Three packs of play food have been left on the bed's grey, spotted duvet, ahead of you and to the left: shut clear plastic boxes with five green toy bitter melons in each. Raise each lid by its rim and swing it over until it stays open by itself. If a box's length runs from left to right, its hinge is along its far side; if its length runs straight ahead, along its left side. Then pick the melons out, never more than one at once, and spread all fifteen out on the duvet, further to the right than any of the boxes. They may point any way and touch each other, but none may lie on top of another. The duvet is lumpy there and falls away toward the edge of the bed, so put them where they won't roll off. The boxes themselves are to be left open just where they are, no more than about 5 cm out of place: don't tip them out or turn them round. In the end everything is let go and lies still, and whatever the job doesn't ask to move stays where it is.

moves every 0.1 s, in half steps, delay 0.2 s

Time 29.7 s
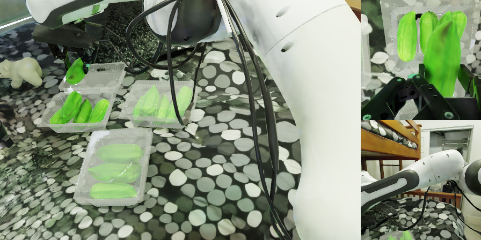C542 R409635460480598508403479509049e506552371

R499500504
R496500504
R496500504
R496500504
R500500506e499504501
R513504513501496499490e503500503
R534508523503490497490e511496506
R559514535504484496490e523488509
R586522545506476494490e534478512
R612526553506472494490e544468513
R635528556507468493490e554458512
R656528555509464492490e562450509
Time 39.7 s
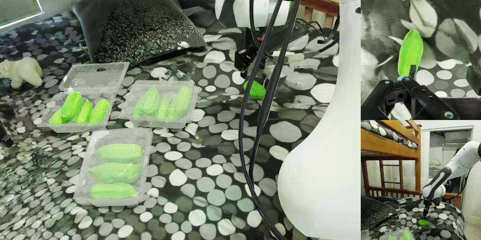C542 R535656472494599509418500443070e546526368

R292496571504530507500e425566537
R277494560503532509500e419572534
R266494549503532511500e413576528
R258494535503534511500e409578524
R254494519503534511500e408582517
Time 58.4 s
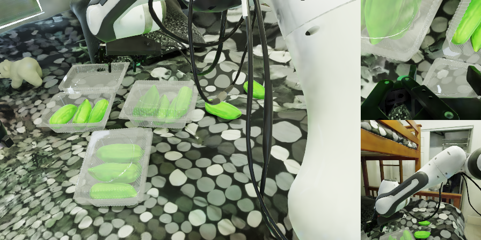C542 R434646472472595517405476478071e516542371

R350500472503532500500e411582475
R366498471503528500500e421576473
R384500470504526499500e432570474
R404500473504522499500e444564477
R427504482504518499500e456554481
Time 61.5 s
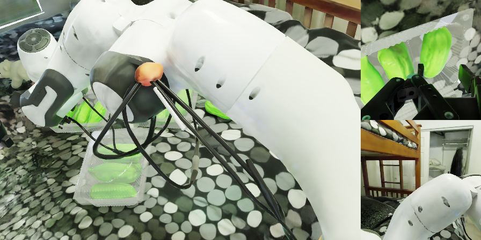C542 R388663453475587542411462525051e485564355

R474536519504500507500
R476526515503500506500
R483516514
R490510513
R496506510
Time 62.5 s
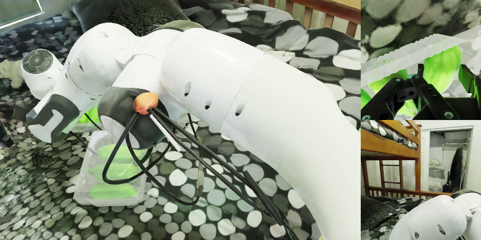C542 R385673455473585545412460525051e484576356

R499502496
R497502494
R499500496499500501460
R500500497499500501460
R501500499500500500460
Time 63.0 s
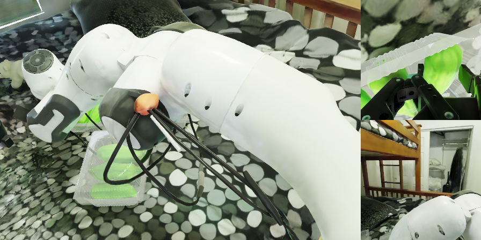C542 R384673455473586544412460525050e484577356

R501500499500500500460
R501500499500500500460
R501500499500500500460
hold
hold
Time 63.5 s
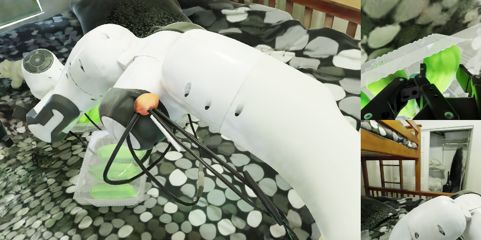C542 R384673455473586544412459525045e484577356

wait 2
R503496500
R501490501
R501478501
R501464501
R503434500
R504408499
R507392496
R511384492
R514416486497498494490
R517450483497496494490
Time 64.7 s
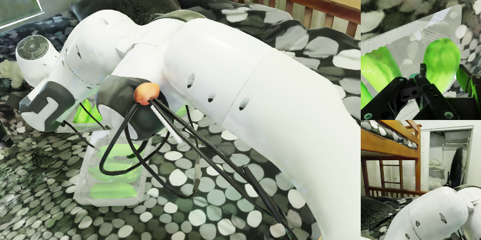C542 R383661457471584546414457526045e485571356

R517482483497496494490
R516498485497496494490
R512500486497496494490
R507496487499496496490
R504490490
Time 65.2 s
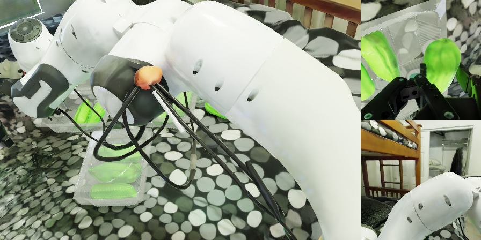C542 R384654456472585545413458526045e485563355

R504490493
R504492496
R504498499
hold
hold
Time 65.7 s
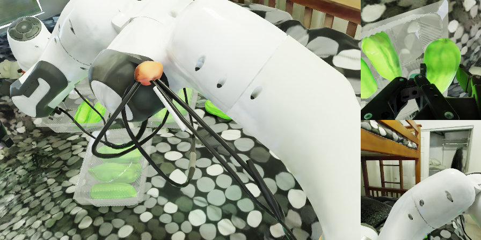C542 R384653455473585544412459525045e485561354

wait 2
R497500503
R497500503
R497500503
R497500503
R497500503
R510456502
R524414499501498499490
R554414495501494496490
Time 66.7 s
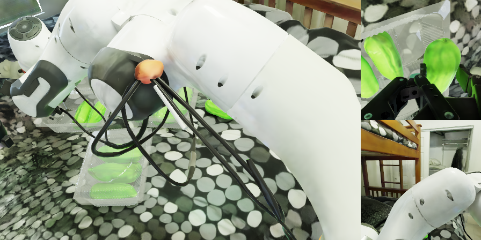C542 R385653455473586544412459525045e486559354

R586434489500490492490
R608462482499488490490
R618486478499488490490
R615496475502486493490
R612498472503484494490
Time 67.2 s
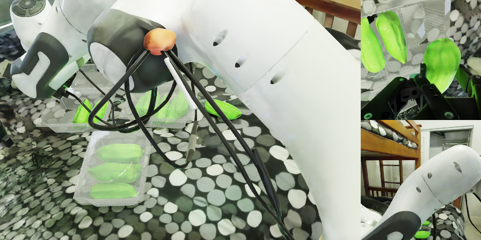C542 R394642456474586543410462521045e490548352

R609496472503484494490
R609492472503484494490
R608490473503484494490
R606488475504482496490
R606486477504482496490
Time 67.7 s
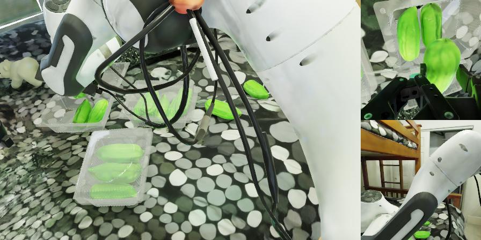C542 R413643453476588541406468515045e498535352

R605486479504484496490
R605486479504484496490
R604486480504484496490
R601486480506484497490
R602486482506484497490
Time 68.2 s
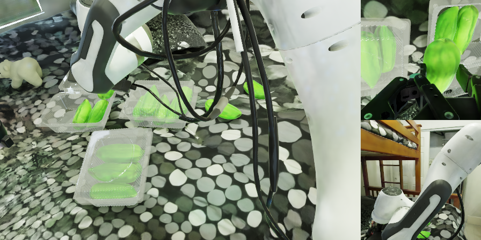C542 R432643450477590538404473506045e508526351

R602486482506484497490
R602486485506484497490
R601484486507484496490
R601484486507484496490
R599484487507484496490
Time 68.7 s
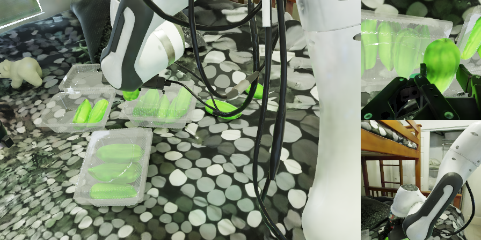C542 R450644448478591536403478497045e518519351

R599484487507484496490
R601482489507484496490
R599482490507486496490
R599482490509486497490
R599482490509486497490
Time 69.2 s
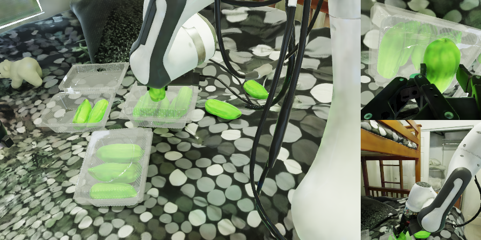C542 R469644445479592534402483488045e528514350

R598484492509486497490
R599484493507488496490
R599482493509488497490
R598482494509488497490
R598482494509488497490
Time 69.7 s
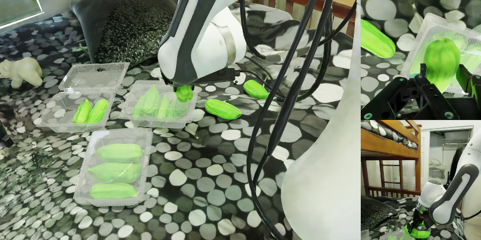C542 R488645442480593532403487478045e538510348

R599482496510488496490
R599482499510490496490
R600482500509490494490
R600482500509490494490
R600482500510490493490
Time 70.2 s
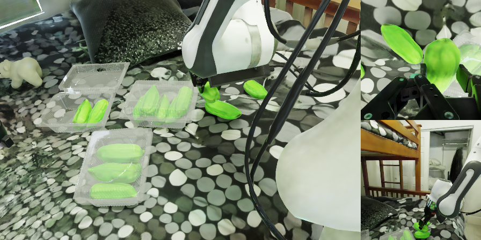C542 R505645440481593530405491469045e547508345

R603484500510490493490
R605488499509490492490
R603488500509490492490
R595510503509492492490
R585528504507492493490
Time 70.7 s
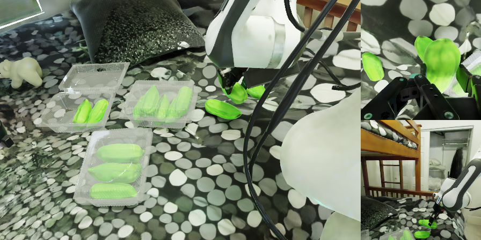C542 R523645437481594530408495460045e554506342

R572542508507492493490
R548560515509496497490
R528578523510498499490
R511588526510500502490
R501584527510500502490
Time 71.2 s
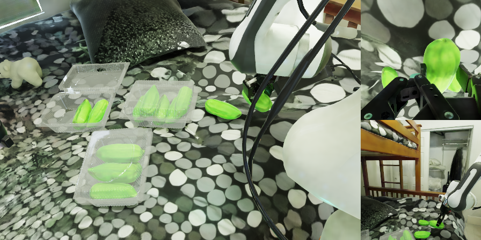C542 R538653434485595528411499455045e560508344

R501574533510502502490
R505556537510502502490
R507544538510502502490
R508532540510502502490
R509522538508502500490
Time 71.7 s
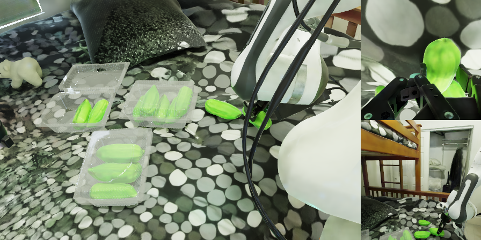C542 R538667433484595528411498455045e562516356

R508512537510502499490
R507504535510502499490
R508500534510502499490
R508498531510502499490
R511498531510502499514
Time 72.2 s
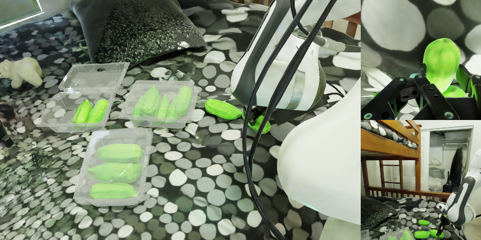C542 R537671433483594528411498454045e563519360

R511498531510502499511
R508500526507502502511
R503502517
R500502508
hold
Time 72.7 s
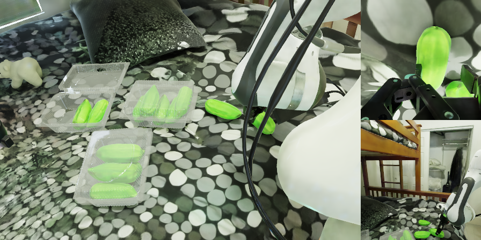C542 R539671436484594531411500454056e563520361

hold
R501498499
R500496497
R497496497
R497496497
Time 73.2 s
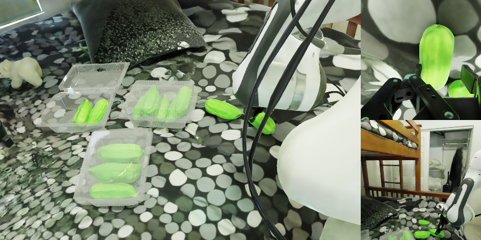C542 R539671438484593532411500455056e564521362

R496458496
R499418496
R502382493499500499514
R512362483496500496514
R516394473494500491512
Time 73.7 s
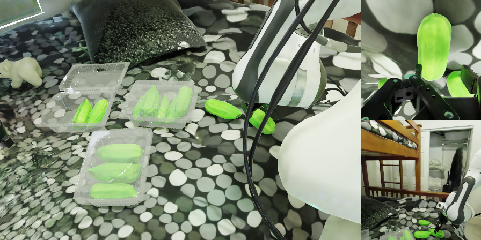C542 R537666440481592534410498456057e565519359

R520438466493500490500
R516478462493500490500
R508496468493498493500
R505500473493498496500
R506498480494500497500
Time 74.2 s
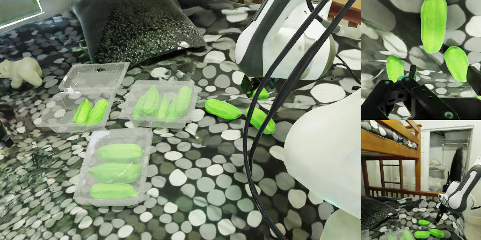C542 R538651440482592535410500456070e564510346

R506496486
R506494492
R503496494
R500496497
hold
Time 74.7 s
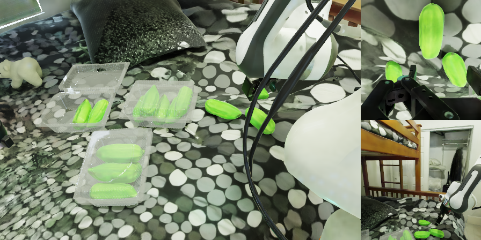C542 R539651438483593533411500455070e563509345

hold
hold
hold
hold
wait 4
R496502507e500502506
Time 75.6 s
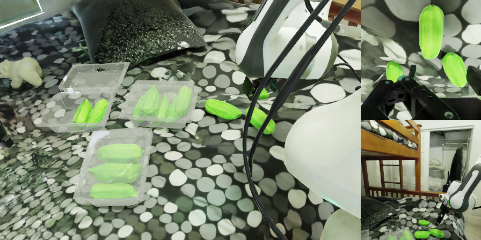C542 R539650437484593533410500456070e562508344

R483498520499500504500e500506511
R464494540498504507500e500512523
R440490564497506511500e498518535
R415488588493508515500e496528551
R395490605490512518500e493538568
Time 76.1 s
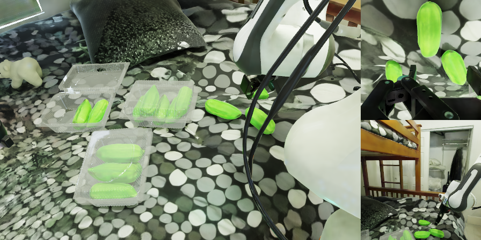C542 R537650439483593532409498458070e562509345

R378492616487514521500e486548580
R362498622484518521500e477558592
R350504624480520520500e463568600
R337512619477522517500e448576604
R327520612476522512500e431586604
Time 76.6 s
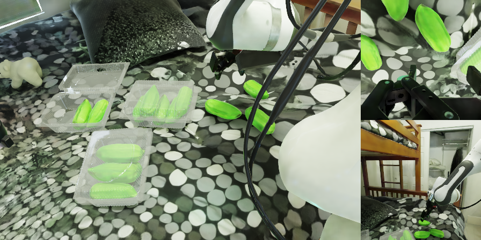C542 R518645453476593529407487465070e558512352

R320528602474522508500e412594599
R313534589476522504500e397600592
R309540574477522497500e380606580
R305542558479522493500e368610565
R304540540482520487500e358612549
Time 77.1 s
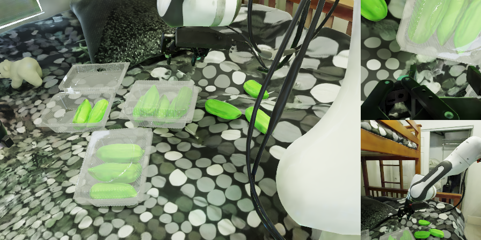C542 R480642470470594518405472484070e543524366

R304538523487518484500e355614532
R310534506492516480500e357612516
R319530492496516479500e361610501
R332526479500514477500e370606490
R348524472505512479500e381602481
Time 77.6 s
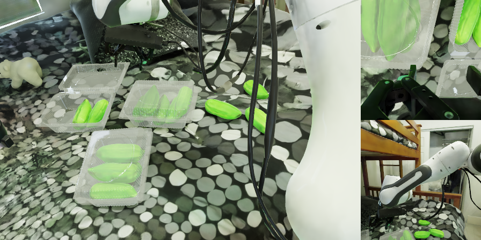C542 R440642469474596509403474499070e520538371

R369522468507510479500e397594477
R394522472509506480500e414586478
R422522480509504483500e432574482
R455524497509504486500e453562489
R483528511509502489500e470550498
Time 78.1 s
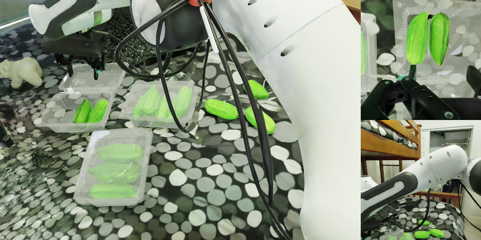C542 R411640458482598509402481506070e502549366

R503530520507502490500
R511532523507500490500
R512530519506500489500
R511530514506500489500
R508530511504498490500
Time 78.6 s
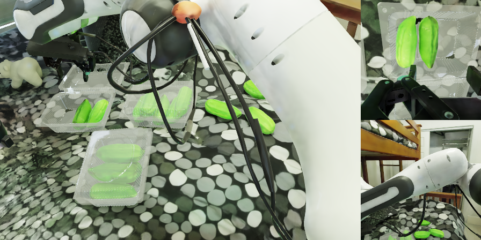C542 R406640457483598511402483507070e498553365

R504526510504498493500
R500518506504500496500
R500508503
hold
R499494501
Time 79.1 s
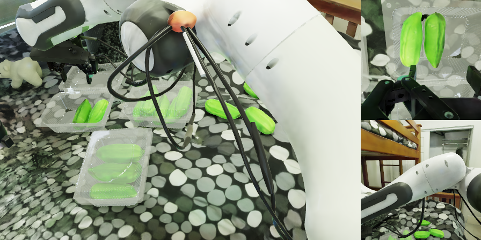C542 R407644458487598512401486507070e497556365

R501494501
hold
hold
hold
hold
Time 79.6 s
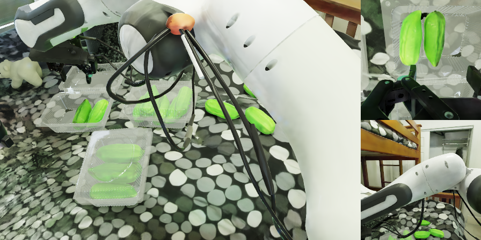C542 R407644459488598513401487507070e496557365

R510522493507504487478
R519542488515508475478
R523562481520510464481
R520574475523512458491
R522580476520512461500
R521582485519510465500
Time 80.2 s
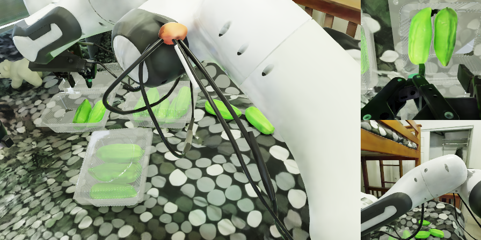C542 R410648458500598521401498510048e494558362

R520584495512506478500
R517588503507504487500
R514576506503502494500
R507564510
R496544510
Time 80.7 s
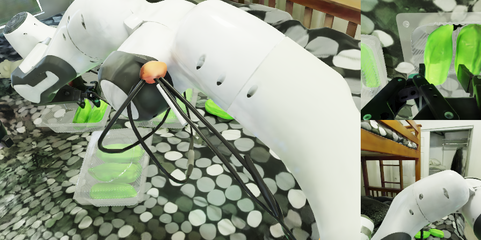C542 R414664453518594528402514516048e487566358

R491532508
R489520508
R491514508
R491514508
R491514508
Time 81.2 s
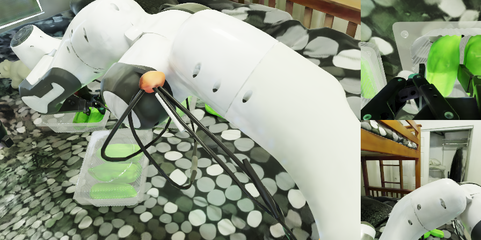C542 R416670454520594528403515517048e487570359

R491514508
R493512507
R493512507
R494508506
R496502504
hold
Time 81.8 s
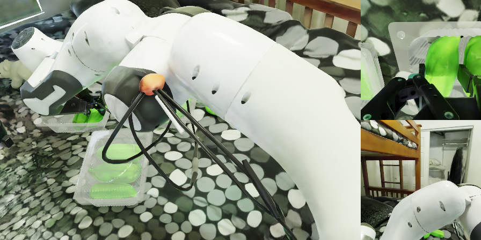C542 R415672454519594529402515517048e487571359

R499496499500498500460
R499496499500498500460
R500498497500500500460
R501498496500500500460
R501498496500500500460
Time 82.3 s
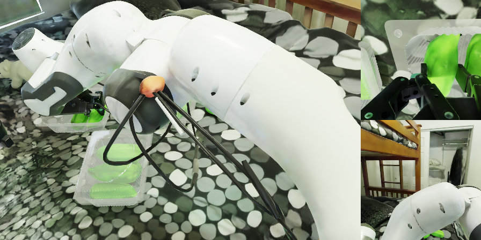C542 R414672455518594530402514516043e487573359

R501498496500500500460
R501500496
R501500496
R503500494
R503500494
R503494494
R503488494
R503476494
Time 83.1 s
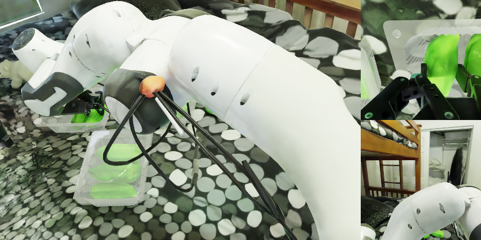C542 R414672455518594530402514516043e487572359

R504464496
R504424496
R506388494
R507360493
R513346487496500496490
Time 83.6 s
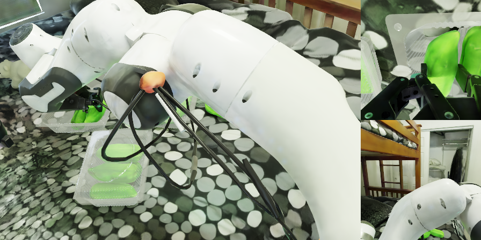C542 R414669456517594531402513516043e487570359

R517346483493500493490
R521350482493498493490
R521398482493498493490
R519446482493498493490
R517484483493498493490
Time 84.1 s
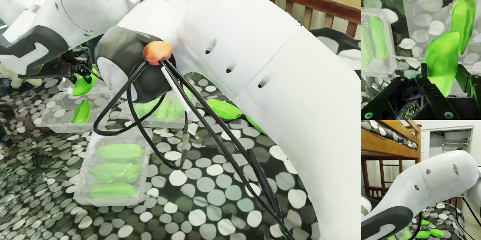C542 R412640457516593532402511517043e489556357

R516504485493498493490
R513506487494498494490
R510500490494498494490
R507496493496498496490
R504494496
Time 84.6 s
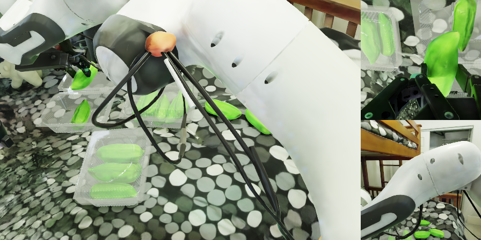C542 R414636456517593531402512517043e490552356

R500492497
R499494499
R497496500
hold
hold
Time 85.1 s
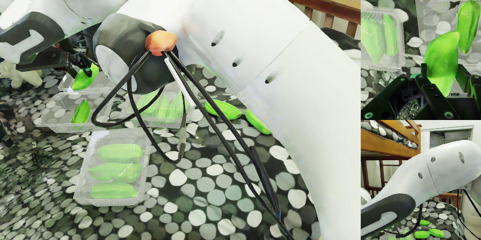C542 R415635455519594530402515516043e490552355

hold
hold
hold
hold
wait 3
R510504513e503502506
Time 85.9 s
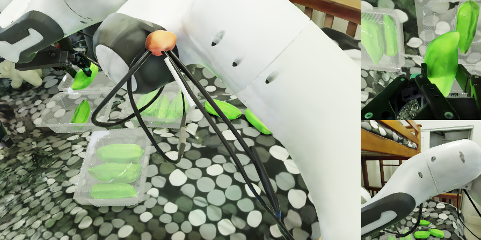C542 R414635454518594530402514516043e491552356

R540510539500506500490e514500517
R587516578500514503490e532498536
R645526621501522504490e554494556
R703536654501530504490e577488573
R751544672503534509490e599484582
R682536621504522507490e577482559
R705536613506524509490e590476555
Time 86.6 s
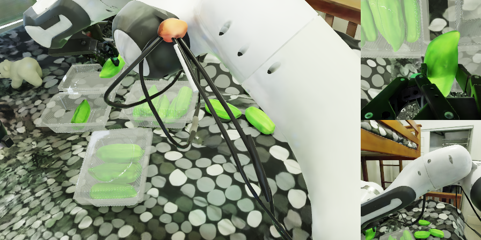C542 R432637469522594527405515526043e496552362

R738536604507528507490e603470551
R798538603507536507490e627464553
R730526570507528507490e601464535
R751524555507530510490e616458530
R764522534508530509490e623454520
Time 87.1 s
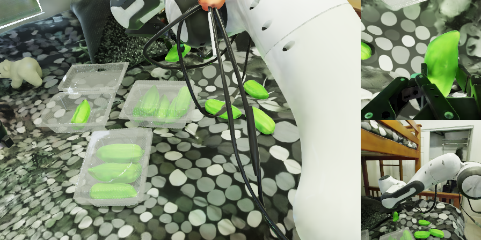C542 R488646498525594522414511549043e516552376

R798524517508534509490e638450513
R719516502507524507490e605456504
R717516488507524507490e605456496
R701514472508524506490e599456487
R706512462510524504490e602456482
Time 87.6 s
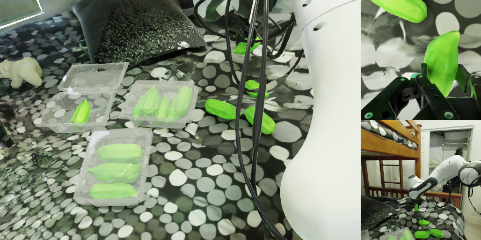C542 R543651507526595519427507568043e540549383

R696512455511524506490e599456479
R656506454511520506490e582458476
R591502462508512506490e554462478
R527494474506504503490e526468481
R487492484
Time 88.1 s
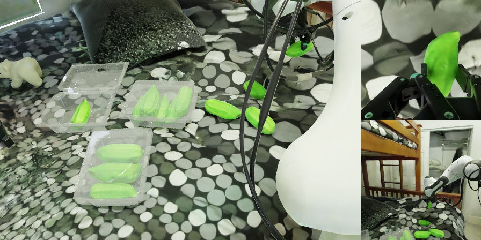C542 R582655503526595517438503578043e557547382

R472490491506496500490
R477490491
R485492490
R490492490
R490496487
